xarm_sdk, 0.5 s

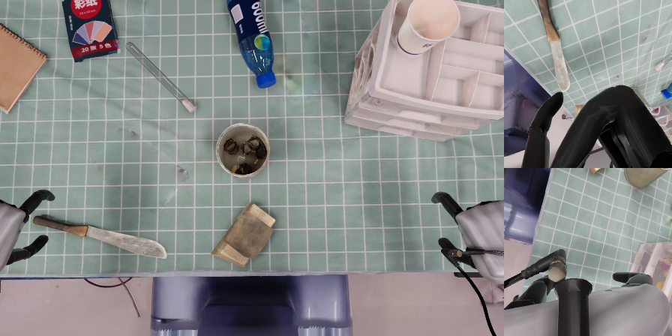R 335 -326 170, 16 37 -92, 93 27 26, 63, tips -1 87 130, -11 137 147, -13 78 80, -33 85 79, -50 86 72. L 320 334 171, 13 -46 -88, 94 -23 26, 65, tips 18 85 130, 35 139 146, 29 86 80, 43 86 70, 61 88 61. Camera 347 -27 801, 11 2 -99, 3 -100 -2
right.set_servo_cartesian([335.3, -326.1, 170.4, 164.0, -17.3, 110.9])
right.set_gripper_position(506)
right.move_thumb(-0.9, 86.9, 129.9)
right.move_index(-11.0, 137.4, 147.1)
right.move_middle(-13.2, 78.0, 79.7)
right.move_ring(-33.0, 84.6, 79.0)
right.move_little(-49.7, 86.3, 71.8)
left.set_servo_cartesian([320.3, 334.0, 170.6, 163.5, 23.5, 69.5])
left.set_gripper_position(534)
left.move_thumb(18.2, 85.4, 130.0)
left.move_index(34.7, 138.8, 145.7)
left.move_middle(28.9, 86.4, 80.0)
left.move_ring(43.3, 85.7, 69.9)
left.move_little(61.4, 87.7, 60.5)

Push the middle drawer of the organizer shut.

finish()
